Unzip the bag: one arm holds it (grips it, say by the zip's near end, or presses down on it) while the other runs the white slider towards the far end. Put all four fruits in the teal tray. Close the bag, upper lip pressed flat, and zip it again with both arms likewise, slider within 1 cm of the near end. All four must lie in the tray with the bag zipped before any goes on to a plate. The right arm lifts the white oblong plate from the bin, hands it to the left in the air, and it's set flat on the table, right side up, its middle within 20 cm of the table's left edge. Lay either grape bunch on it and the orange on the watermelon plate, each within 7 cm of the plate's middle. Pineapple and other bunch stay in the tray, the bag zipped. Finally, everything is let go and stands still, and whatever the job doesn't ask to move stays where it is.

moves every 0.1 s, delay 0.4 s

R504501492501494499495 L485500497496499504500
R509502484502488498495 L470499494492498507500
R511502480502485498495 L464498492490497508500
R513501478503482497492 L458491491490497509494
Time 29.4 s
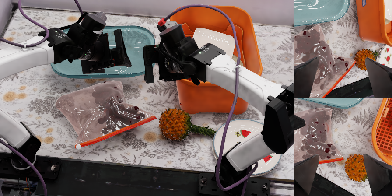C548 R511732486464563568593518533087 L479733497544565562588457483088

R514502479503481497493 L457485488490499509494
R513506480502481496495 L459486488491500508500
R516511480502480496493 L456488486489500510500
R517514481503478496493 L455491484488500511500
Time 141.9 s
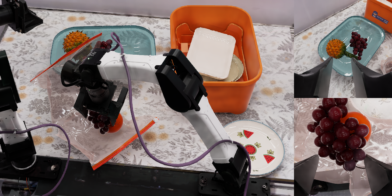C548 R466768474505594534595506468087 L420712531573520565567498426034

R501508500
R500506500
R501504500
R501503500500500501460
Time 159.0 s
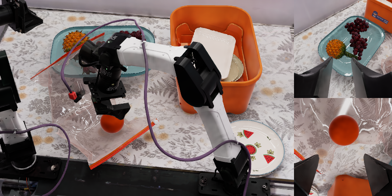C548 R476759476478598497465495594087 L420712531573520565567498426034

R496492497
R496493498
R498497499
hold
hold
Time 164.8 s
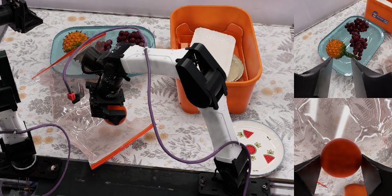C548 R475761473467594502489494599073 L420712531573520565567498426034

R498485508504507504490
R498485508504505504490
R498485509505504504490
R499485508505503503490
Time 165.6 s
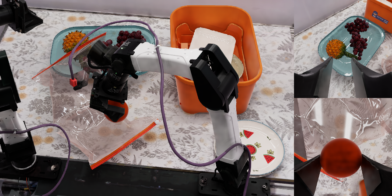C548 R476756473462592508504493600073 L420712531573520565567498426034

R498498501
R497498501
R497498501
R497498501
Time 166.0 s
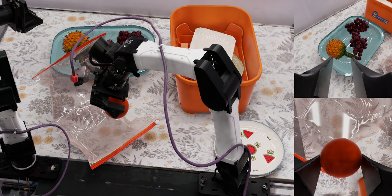C548 R476754474461591511506491599073 L420712531573520565567498426034

R498499500
hold
R500502499
R500502499
R501502499
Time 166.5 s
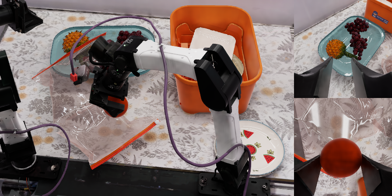C548 R475753474460591511506490599073 L420712531573520565567498426034

R500502499
R510497510500504501490
R520491520500509503490
R529486529500513505490
R525486523501511505490
R525485519500511505490
R525489516499511505490
R529491521498513505490
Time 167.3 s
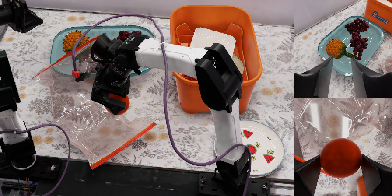C548 R479751480460590515513490599073 L420712531573520565567498426034

R525494516498511504490
R523494517498511505490
R520494518498511506490
R520494521498512506490
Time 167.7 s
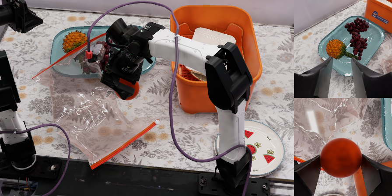C548 R487745489457588523526488596073 L420712531573520565567498426034

R518492532499516508490
R511491536500518509490
R503490532501515510490
R494496538501516510490
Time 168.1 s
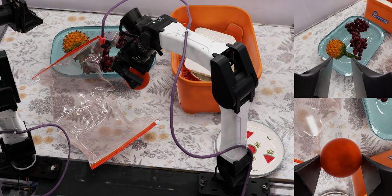C548 R495743497458586528539489591073 L420712531573520565567498426034

R490504540500517509490
R488507539500516508490
R486509542501517508490
R484508542502518508490
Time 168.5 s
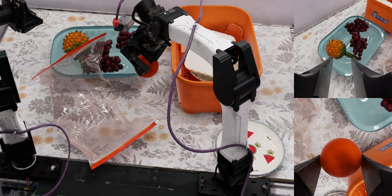C548 R499740508458582538556491582073 L420712531573520565567498426034

R482507544503518508490
R486506534502514506490
R489506530502513505490
R491504526502512505490
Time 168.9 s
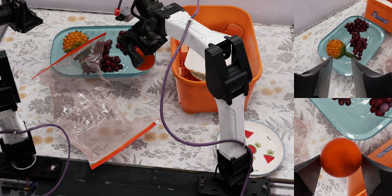C548 R495742517459581542567495574073 L420712531573520565567498426034

R491503526502511505490
R492505524502510504490
R494506521502509503490
R496505518502508502490
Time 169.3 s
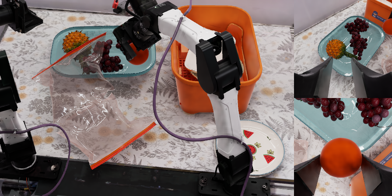C548 R491744525460578548575498566073 L420712531573520565567498426034

R496504516502507502490
R496503516502506502490
R495503516502506502490
R496504515501505502490
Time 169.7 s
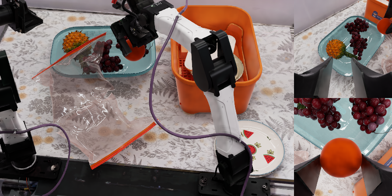C548 R489745530462577551580499560073 L420712531573520565567498426034

R497504512501504502490
R498504509501503501490
R500503507501503501490
R500503507
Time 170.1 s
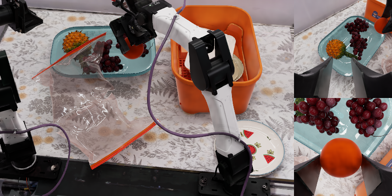C548 R488745533463576553582500557073 L420712531573520565567498426034

R500503507
R500503507
R500503506
R500502504
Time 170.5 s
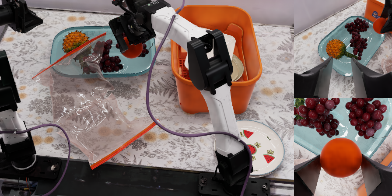C548 R488746534463576553583501556073 L420712531573520565567498426034

R500500502
hold
hold
hold
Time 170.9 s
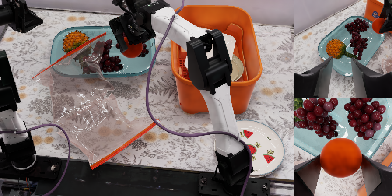C548 R488746535464575555584501555073 L420712531573520565567498426034

hold
R501515504
R501529509
R501531509
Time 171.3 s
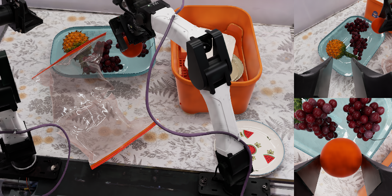C548 R488746536464575555584501554073 L420712531573520565567498426034

R503544508
R502546505497499498490
R501539503
R500536500
R500531498
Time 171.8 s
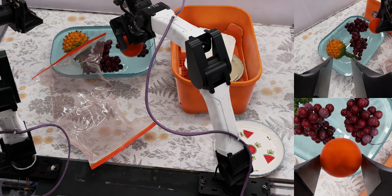C548 R488751539464574557585501553073 L420712531573520565567498426034

R500529497
R501527496
R501525496498497499490
R502523495498497499490
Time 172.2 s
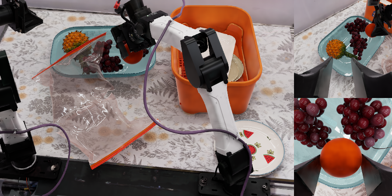C548 R488760541464574557585501553073 L420712531573520565567498426034

R502521495498497499490
R502523493498497498490
R501523493498497498490
R501524492497497498490
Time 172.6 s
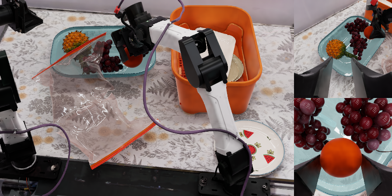C548 R488764542464574557585501553073 L420712531573520565567498426034

R501521492497497498490
R501518491497497498490
R501516491497497498516
R502516491497497498516
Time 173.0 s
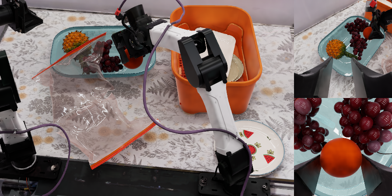C548 R488766542464573558585501552073 L420712531573520565567498426034

R502516491497497498516
R502517490496497497500
R503516490496498497500
R501510493497498498500
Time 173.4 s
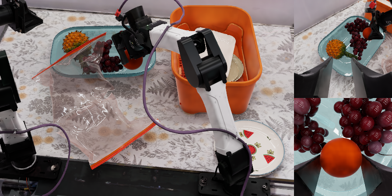C548 R488767542463572558585501553086 L420712531573520565567498426034

R500504495
R499501497
R499500497
R499500497
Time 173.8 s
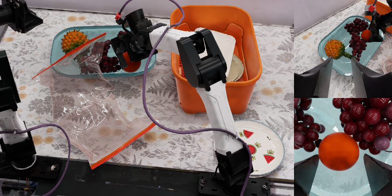C548 R489771541464575556585500553087 L420712531573520565567498426034

R499500497
R499500498
R498499499
hold
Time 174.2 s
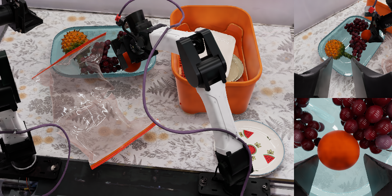C548 R489771541465575556584500554087 L420712531573520565567498426034

R499498500
R499498501
R499498502
R499498501
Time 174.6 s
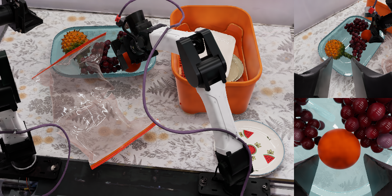C548 R489771540465576555584500554087 L420712531573520565567498426034

R499498502
R499498502
R500483498 L502501497497497502493
R500469495 L505503494493494503493
R501454492 L506505490490491505495
R499450495503500502500 L507502490491492505500
R499439492504500503500 L505501489491491506500
R500434489505500503500 L504501489489489506500
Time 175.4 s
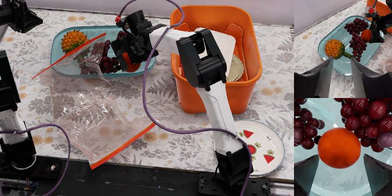C548 R490772539466578553584500554087 L421713530572523566568496427028

R501433485504500503500 L505502488488488507500
R504436477507497499496 L507502485485485508493
R507441470510494495500 L506503483483483509493
R512453463514490490489 L506505481481481510491
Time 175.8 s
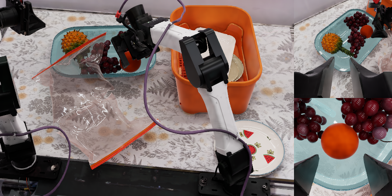C548 R490763537466578553584500554087 L423715528567531568572494431028

R519468458517487486492 L504507480479479510500
R524482457519486483487 L502509479479478510494
R525485462521485483492 L500509479479477511500
R517484479519489488494 L496506484485481508500
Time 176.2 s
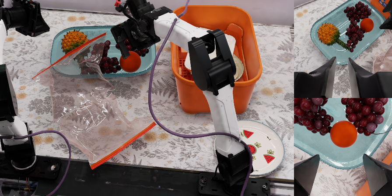C548 R491746528463574556580494560079 L428717523555548568580491441019

R515481481520489489491 L496505485485481508500
R515481480522489489492 L496507485484481509500
R514488482518492490494 L499504488487485507500
R514487476519490489492 L500505487486484508494
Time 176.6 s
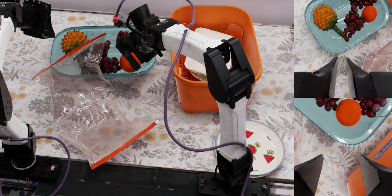C548 R497746514466574558568477570070 L431719518543563565588489453015

R513485478521489489492 L498508485484481509494
R513491481517492491493 L499505488487484508500
R514491477518491489494 L501505487486483508500
R513491478521490489494 L498506484485481509500
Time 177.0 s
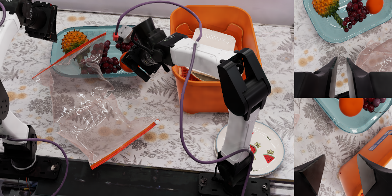C548 R501744506465569564555460573058 L432721513529575559594490467011

R516498470522488486493 L502506482483480510493
R516499467523486485500 L504507479481480511493
R515497471524487486494 L498506484486483509500
R514499472525487486500 L494503488491487507500
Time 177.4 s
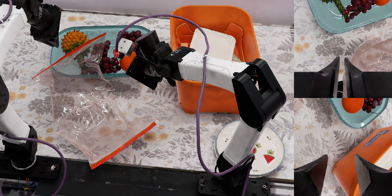C548 R505745496464564568540445573050 L435723509517585550597493479006

R514503471525488485494 L490500492497491505500
R514504471525488485500 L492496496500494504500
R515505471524489486495 L494495499501496503500
R516505471524489486500 L495495499501496503500
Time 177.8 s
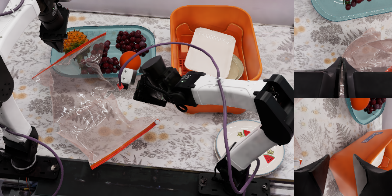C548 R508747484460558571520430569044 L438725506507592539599497490000

R516506471524490486494 L497496500501498502500
R516507470524490486500 L498498500
R516511475522492487495
R516513482520495489500
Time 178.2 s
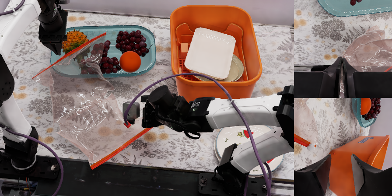C548 R510753470453550573493416554038 L436725505503592538600499494000

R514509493516499493500
R511509501512503498500
R507508506508505501500
R505510507506505502500
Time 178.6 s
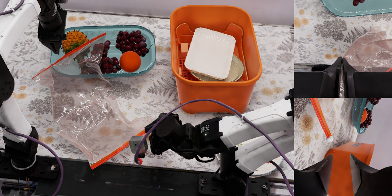C548 R512757461447545572475411537034 L435724505502592539600500495000

R504509506504504503500
R503505506504504504500
R503503506504504505500
R503504505503504504500
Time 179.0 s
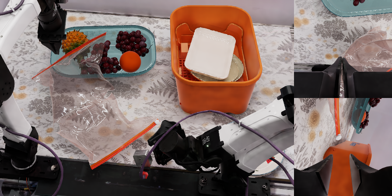C548 R513763460449543575469410531034 L435724505502592539600500495000

R505506506503504504500
R506504506503504504500
R506501506503504504500
R506498506503504504500
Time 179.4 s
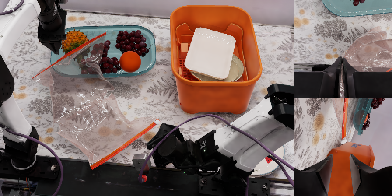C548 R512765460448542575470409530034 L435724505502592539600500495000

R506496505503504504500
R507497505502505503500
R509499505502505501500
R509499505502505501500
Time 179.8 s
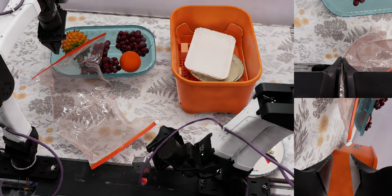C548 R512767460448541575470409529034 L435724505502592539600500495000

R509499505502504501500
R507499504502504501500
R504499502
R501498501
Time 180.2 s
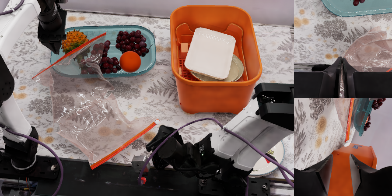C548 R512767460448540575472409529034 L435724505502592539600500495000

hold
hold
hold
hold
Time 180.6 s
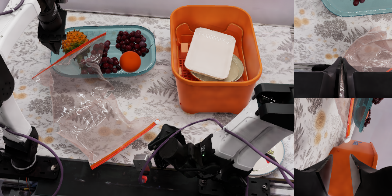C548 R514767462451538578473408528034 L435724505502592539600500495000

L510497490
L520493479
L523492475
L522492469500496501500
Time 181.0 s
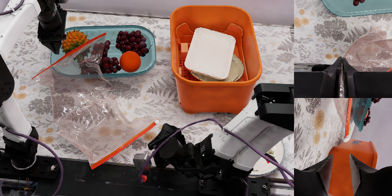C548 R514766462451538578474408528034 L435724505502592539600500495000

L517492466500493501500
L513493467500493502500
L514493465500493501500
L513495465501492502500
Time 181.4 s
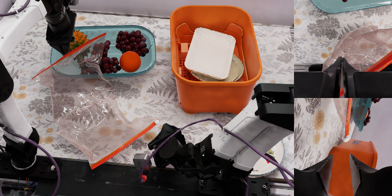C548 R514766462451538578474408528034 L446723499505592539599499489000

L511496469501492502500
L512500468501492502500
L512503469501491502500
L510505473501492502500
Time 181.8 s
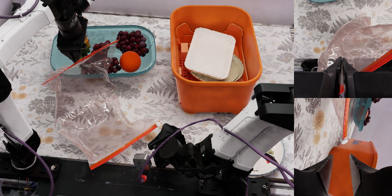C548 R514766462451538578474408528034 L455722489505592538599499488000

L511513473497490503500
L510520475494486504500
L508523478493486505500
L508530479490483505518
